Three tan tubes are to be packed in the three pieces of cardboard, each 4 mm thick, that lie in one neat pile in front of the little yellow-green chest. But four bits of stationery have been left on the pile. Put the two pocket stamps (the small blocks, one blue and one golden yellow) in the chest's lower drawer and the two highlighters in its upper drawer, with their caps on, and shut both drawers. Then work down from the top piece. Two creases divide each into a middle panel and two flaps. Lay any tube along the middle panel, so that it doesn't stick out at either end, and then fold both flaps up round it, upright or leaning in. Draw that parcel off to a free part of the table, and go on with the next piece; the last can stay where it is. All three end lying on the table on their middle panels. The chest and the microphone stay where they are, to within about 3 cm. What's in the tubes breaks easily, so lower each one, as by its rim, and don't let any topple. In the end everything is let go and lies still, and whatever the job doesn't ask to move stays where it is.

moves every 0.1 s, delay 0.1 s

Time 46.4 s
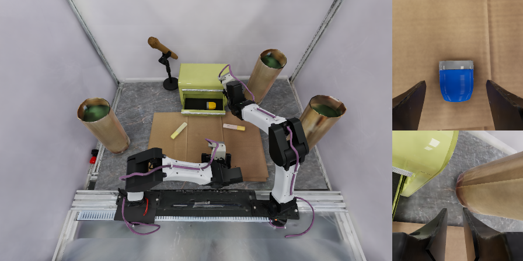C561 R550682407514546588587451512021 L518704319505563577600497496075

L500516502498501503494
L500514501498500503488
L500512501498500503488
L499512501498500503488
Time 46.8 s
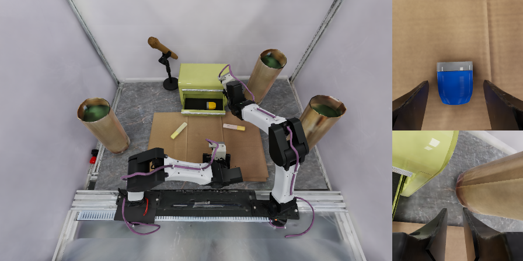C561 R550682407514546588587451512021 L518705319505563577600497495061

L499511501498500503488
L500509501498500502488
L501505500498500501488
L501502500499500500488
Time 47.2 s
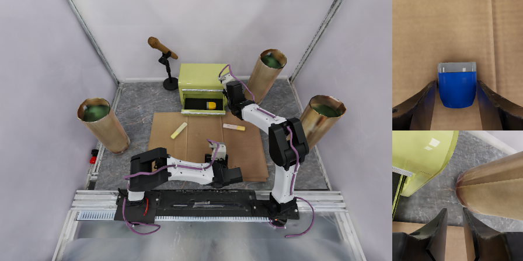C561 R550682407514546588587451512021 L518707319504564577600499496046

L501502499499500500488
L501502499499500500488
L501502499499500500494
L501502500499500500494
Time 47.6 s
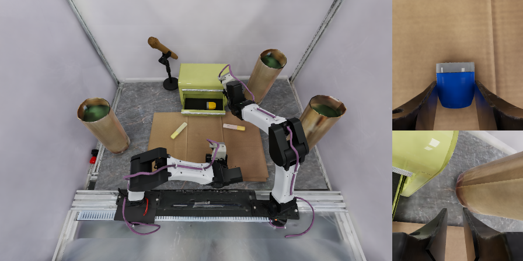C561 R550682407514546588587451512021 L518707319504564577600499495043

L501502500499500500494
L500502500499500500504
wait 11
L499494499
L497487498499500502500
L501472507499500498500
L506457515500501494500
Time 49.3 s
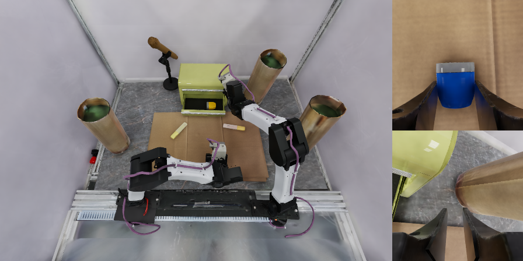C561 R550681407514545588587451511021 L518707319503566575600500496043

L501455529502501494500
L496454538503502494500
L493458543504502495500
L497467530504503496500
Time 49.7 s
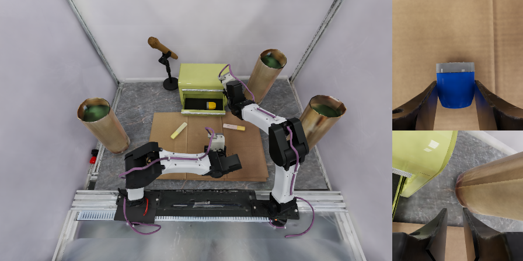C561 R550681407514545588587451511021 L515700331503567574600498498043

L496472528504504497500
L495473529504504498500
L492470537505504497500
L493470531505502496500
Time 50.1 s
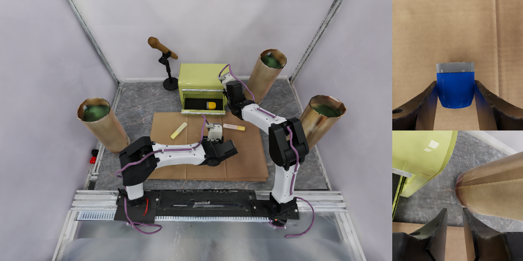C561 R550681407514545588587451511021 L512698339503568573600500496043

L494469532506503496500
L495469531505504496500
L494468538505504496500
L496468531506502495500
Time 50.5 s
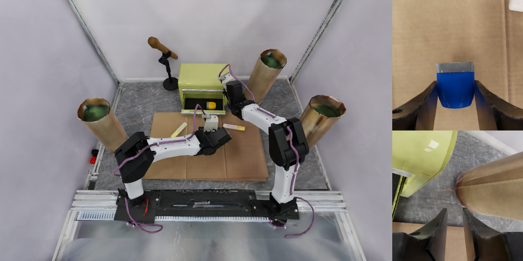C561 R550681407514545588587451511021 L508697349502569572600502495043

L498464533507502495500
L502461534507503494500
L501458542507503494500
L497459549507502494500
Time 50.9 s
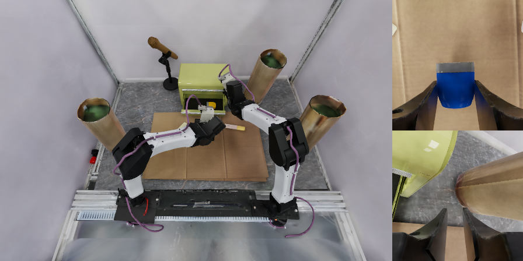C561 R550681407514545588587451511021 L504694359503569572600502494043

L495464549507502495500
L496469546506503497500
L497474545506504498500
L497475546506504498500
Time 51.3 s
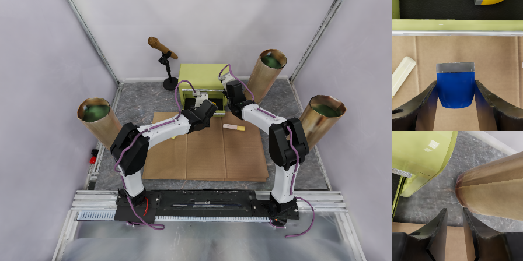C561 R550681407514545588587451511021 L499689373503568573600501495043

L497473547506504497500
L501474534506503497500
L503473534507503496500
L503473535508502497500
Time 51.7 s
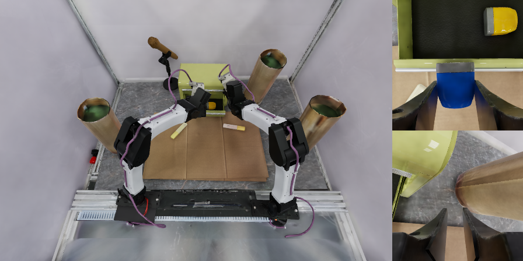C561 R550681407514545588587451511021 L496687385504568573600501494043

L502472543509502496500
L499474538509500497500
L500483536509500497500
L505491534509501497500
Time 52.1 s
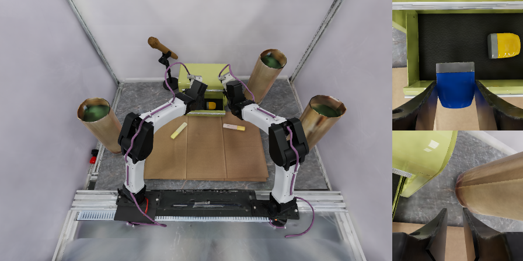C561 R550681407514545588587451511021 L493686396503567574600501495043

L510498533509502497500
L509502531509501497500
L509500526509501496500
L511496523511501495500
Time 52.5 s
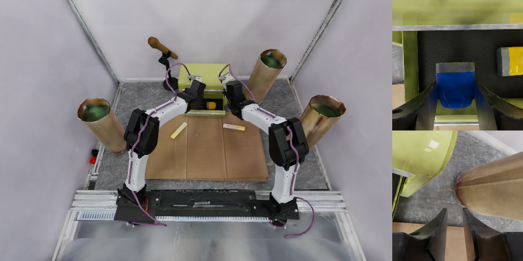C561 R550681407514545588587451511021 L493696402503568573600502494043

L512493521511500495500
L511494519511500495500
L508493514509500496500
L506494512508500497500
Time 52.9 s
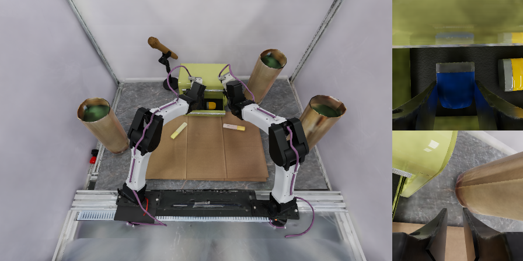C561 R550681407514545588587451511021 L495700406505565576600500493043

L504494509507500498500
L504496508506500498500
L503499506505500498500
L503497505505499498500
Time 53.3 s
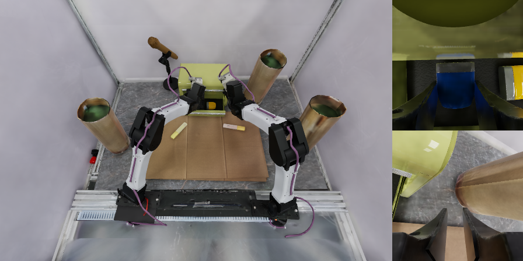C561 R550681407514545588587451511021 L495702408506564577600500493043

L503496504505499499500
L501499503504499499500
L501502502503499500500
L500503501
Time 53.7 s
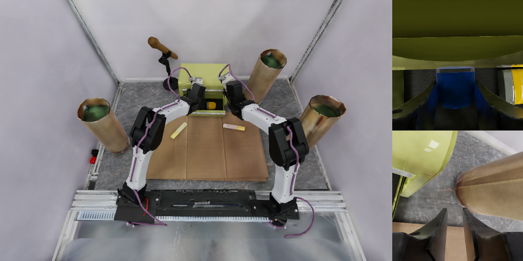C561 R550681407514545588587451511021 L496702409507562578600498493043

L499503499
L498502498
L498503497
L498503497
